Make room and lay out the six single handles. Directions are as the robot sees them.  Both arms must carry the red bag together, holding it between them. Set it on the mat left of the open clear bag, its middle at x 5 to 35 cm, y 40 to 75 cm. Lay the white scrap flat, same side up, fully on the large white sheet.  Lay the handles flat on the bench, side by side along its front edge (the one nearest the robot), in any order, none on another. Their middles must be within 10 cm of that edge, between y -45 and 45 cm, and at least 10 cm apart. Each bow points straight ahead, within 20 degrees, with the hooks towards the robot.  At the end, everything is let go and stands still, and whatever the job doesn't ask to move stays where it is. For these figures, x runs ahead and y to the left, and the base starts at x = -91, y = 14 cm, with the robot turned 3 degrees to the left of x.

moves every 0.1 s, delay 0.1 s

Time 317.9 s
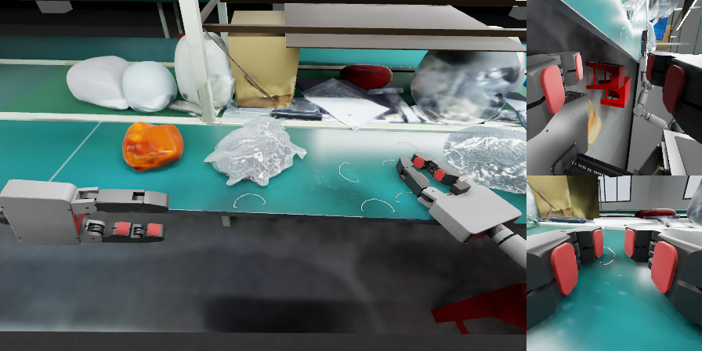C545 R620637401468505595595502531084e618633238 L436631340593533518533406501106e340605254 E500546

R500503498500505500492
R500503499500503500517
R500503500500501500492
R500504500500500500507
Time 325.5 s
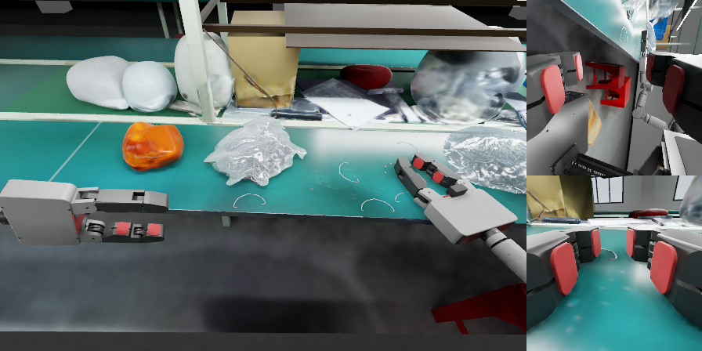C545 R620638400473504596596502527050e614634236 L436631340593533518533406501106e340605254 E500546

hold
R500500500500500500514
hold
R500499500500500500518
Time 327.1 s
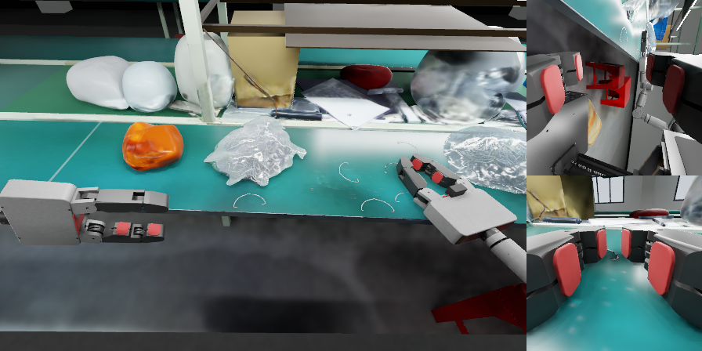C545 R620638400473504596596502527054e614634236 L436631340593533518533406501106e340605254 E500546

hold
R500499500500500500507
R500500500500500500506
hold
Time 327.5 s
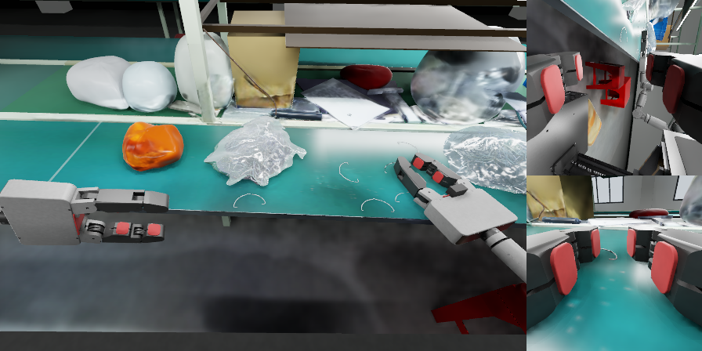C545 R620638400473504596596501527023e614634236 L436631340593533518533406501106e340605254 E500546

R500499500500500500515
hold
R499500500500500500511
hold
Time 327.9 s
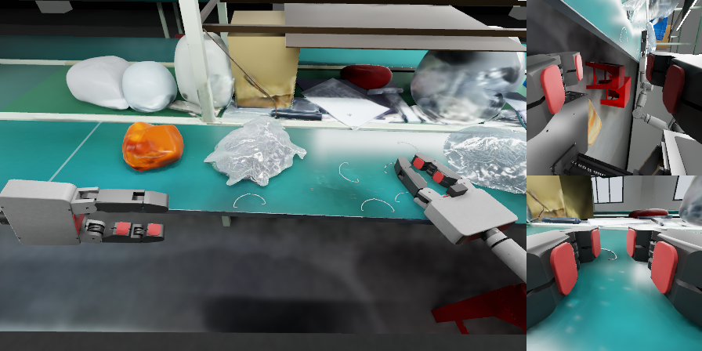C545 R620638400473504596596502527050e614634236 L436631340593533518533406501106e340605254 E500546

hold
R500499500500500500521
hold
R500500500500500500514
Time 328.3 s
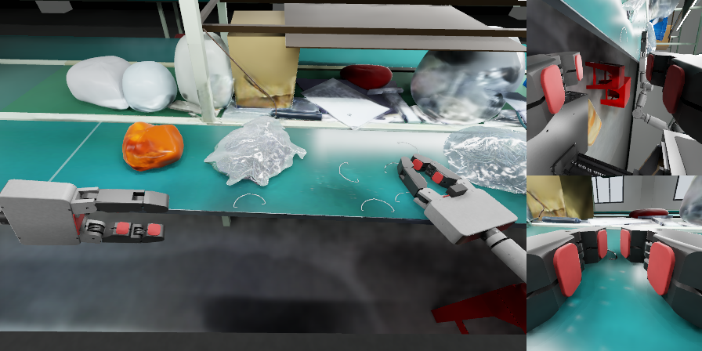C545 R620638400472504596596502528053e614634236 L436631340593533518533406501106e340605254 E500546

hold
R500499500500500500507
hold
hold
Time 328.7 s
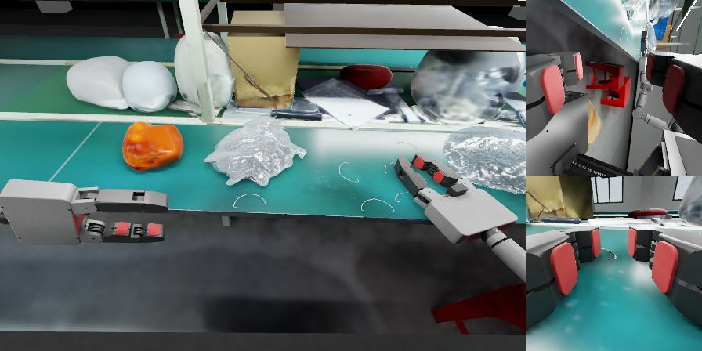C545 R620638400473504596596502527024e614634236 L436631340593533518533406501106e340605254 E500546

R500500500500500500518
hold
R500500500500500500508
hold
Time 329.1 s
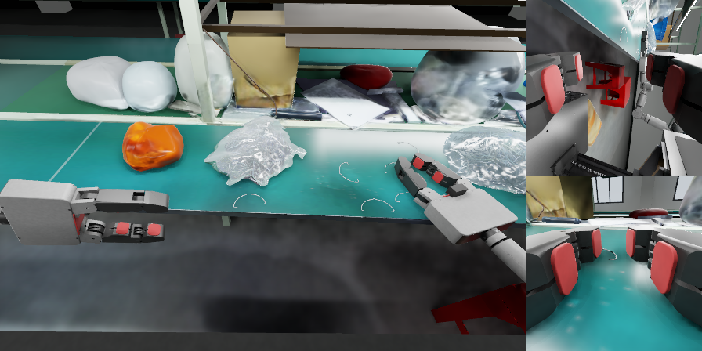C545 R620638400473504596596502527052e614634236 L436631340593533518533406501106e340605254 E500546

hold
R500499500500500500521
hold
R500499500500500500514
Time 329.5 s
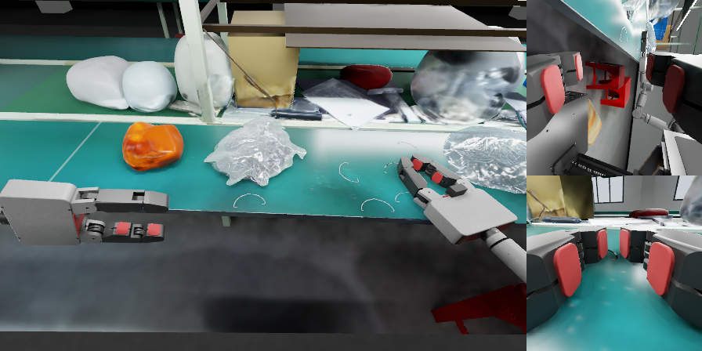C545 R619638400472504596596502528053e614634236 L436631340593533518533406501106e340605254 E500546

hold
R497493499500500500540
R493485499500500500540
R486479500500506500535
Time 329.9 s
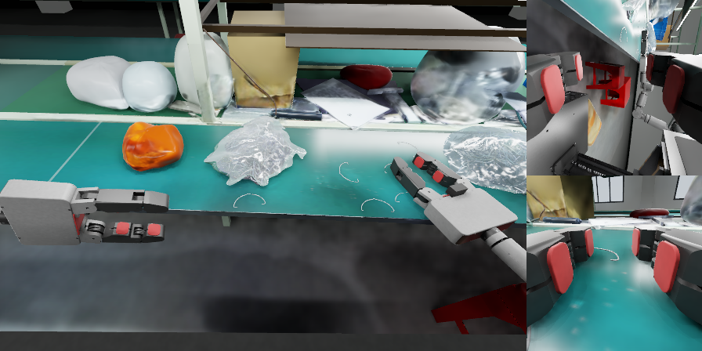C545 R619636400473505596596502527082e610634234 L436631340593533518533406501106e340605254 E500546

R478474500500513500531
R480481500500511500513
R487489500500508499500
R497495500500504499500
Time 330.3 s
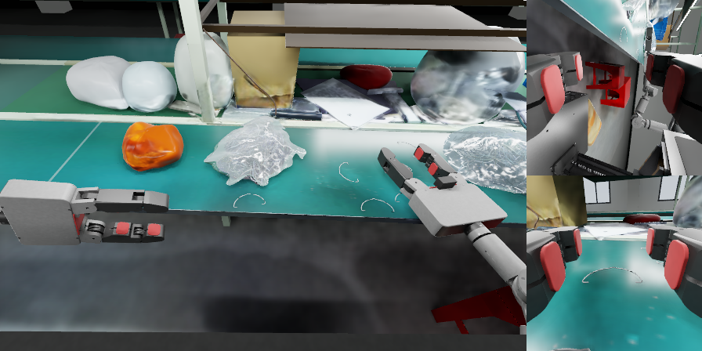C545 R612629400487505599599502513106e598635230 L436631340593533518533406501106e340605254 E500546

R498499500e500499496
Re506500497
hold
hold
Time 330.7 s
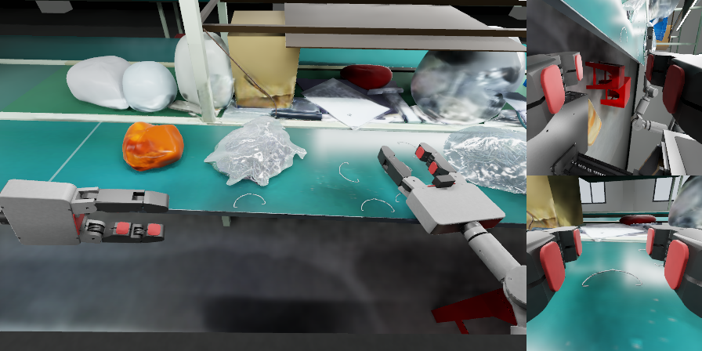C545 R611628400488505599599502512106e594634230 L436631340593533518533406501106e340605254 E500546

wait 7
R498497501e497499500
R495490504503501500500e497499501
R491481507506501500500e497499500
R487472509508501500500e498499501
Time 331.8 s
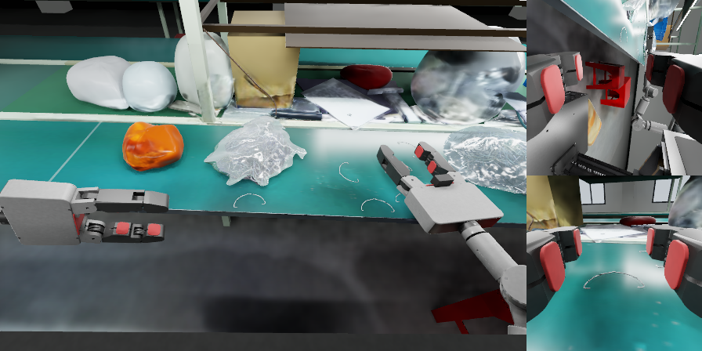C545 R609624402489501599599501511106e594634230 L436631340593533518533406501106e340605254 E500546

R486466511510502500500e498499502
R485464511511503501500e497499502
R486465510511505502500e496499502
R490468508510507502500e495498502
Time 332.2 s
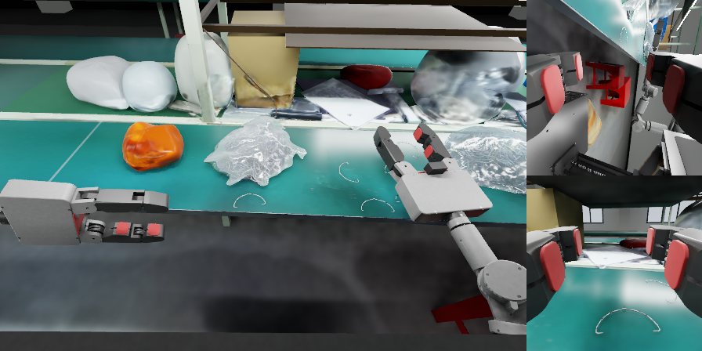C545 R604609406493486599600500507106e593634231 L436631340593533518533406501106e340605254 E500546

R493475506509508503500e495498502
R498482504507510503500e495498503
R501494502504511504500e493498503
R504504500501512505500e493498503
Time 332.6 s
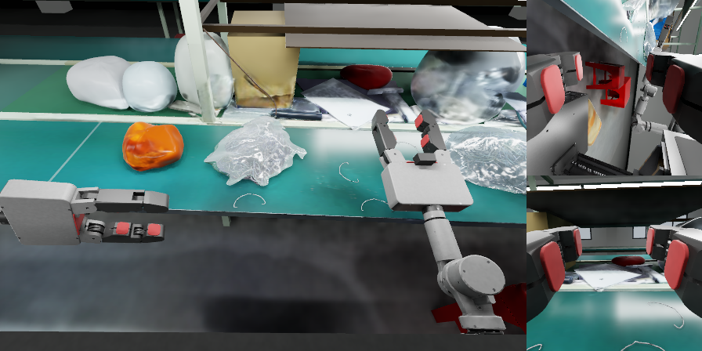C545 R602602408508476597600505493106e591634232 L436631340593533518533406501106e340605254 E500546

R504513497499512503500e491498503
R505523495496512502500e492498503
R504530493494512501500e494498502
R504534491492511501500e494498503
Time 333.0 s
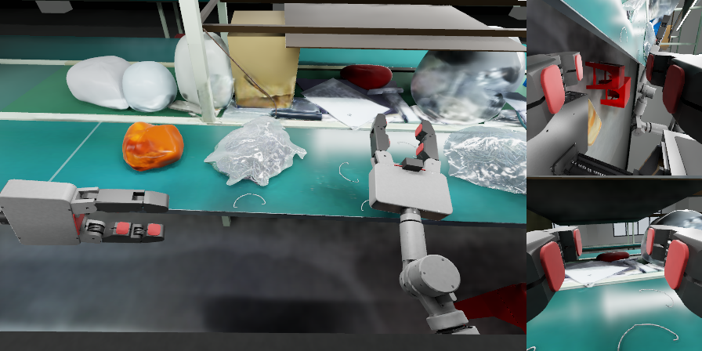C545 R604610406525481595597506475106e588633233 L436631340593533518533406501106e340605254 E500546

R503536490491509501500e495498502
R502534489492508500500e496498502
R500529490493507499500e496499502
R500522491494505499500e497499501
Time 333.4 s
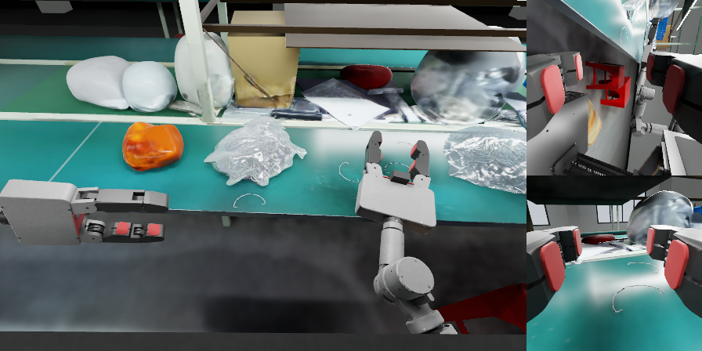C545 R604625402537492593593503463106e587632234 L436631340593533518533406501106e340605254 E500546

R500513494496502500500e499499500
R500505498e500499500
hold
hold
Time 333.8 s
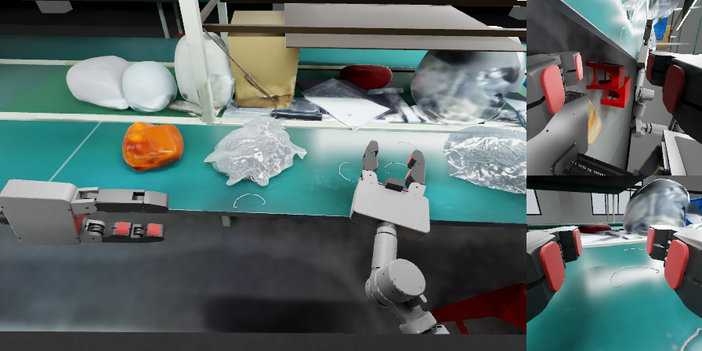C545 R604629401538496592592501462106e585632234 L436631340593533518533406501106e340605254 E500546

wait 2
R499502500499505501500
R499504500498509501500
R498506500497515502500e473489538
R497507500496519503500e481484565
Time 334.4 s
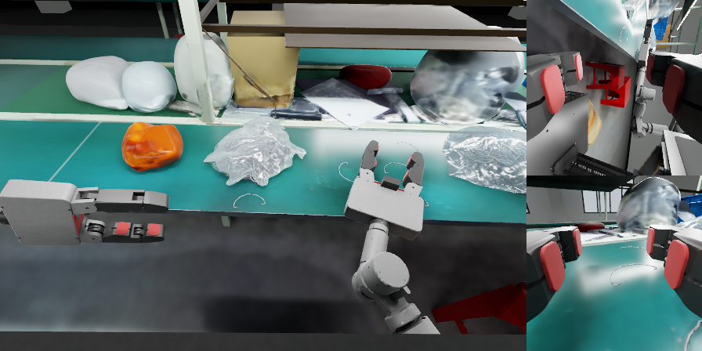C545 R604631400550499587587501450106e580628245 L436631341593533518533406501106e340605254 E500546

R496506501496520504500
R497506501496519503500
R500506500498511501500
R503505499500504500500
